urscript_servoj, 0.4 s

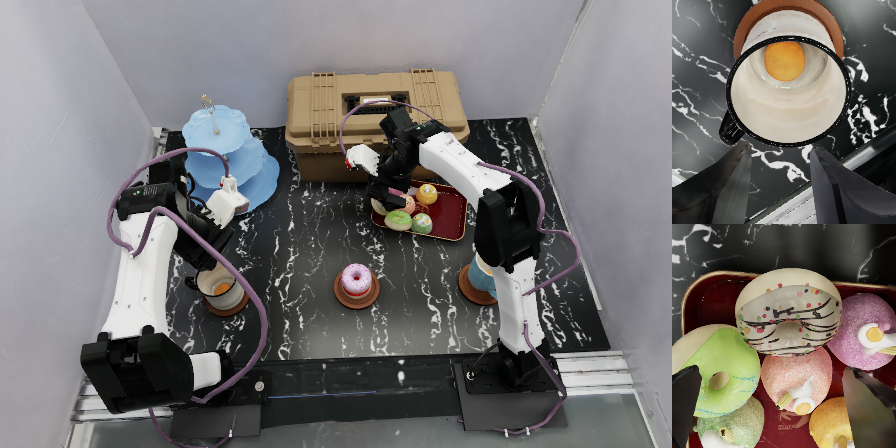R joints 26 126 110 -57 -17 -54, 429 -84 93, 14 39 -91, 98 -15 9, 75. L joints 7 75 72 -76 14 50, 225 312 185, 23 -21 -95, -70 -71 -1, 32. Camera -163 50 934, 52 0 -86, -4 -100 -2
servoj([0.4549, 2.1928, 1.9191, -0.9934, -0.2974, -0.9456]) # right
rq_move(43) # right
servoj([0.1138, 1.3019, 1.2568, -1.3248, 0.2480, 0.8650]) # left
rq_move(165) # left

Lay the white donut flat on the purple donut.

servoj([0.4634, 2.2151, 1.9532, -0.9851, -0.3202, -0.9654]) # right
rq_move(41) # right
rq_move(168) # left
